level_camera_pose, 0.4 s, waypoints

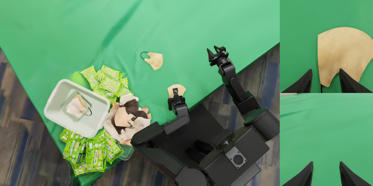R 422 1279 419, -35 38 86, 93 1 38, 41. L 211 1405 143, -13 86 49, 98 2 21, 42. Camera 1437, 0 99 12, 100 0 0
R606820355465538586593501538041 L553851286487586549598502521042

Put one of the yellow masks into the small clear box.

R606820355465538586593501537042 L553855285488585551598501522041
